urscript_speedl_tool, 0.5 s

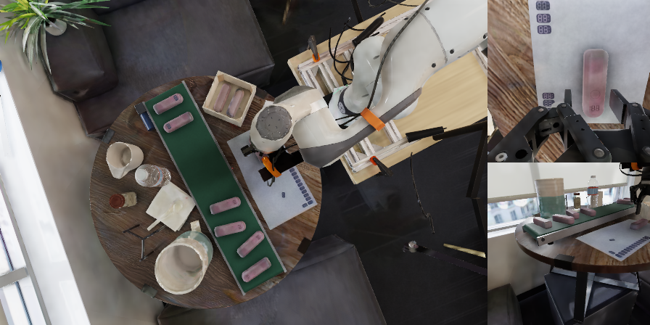R 57 904 124, 0 100 0, -88 0 -47, 45. Camera 963, 0 100 8, 100 0 0

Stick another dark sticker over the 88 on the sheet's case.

speedl(in_tool([-0.020, -0.076, 0.065, 0.00, 0.00, 0.00]), a=5)
rq_move(122)
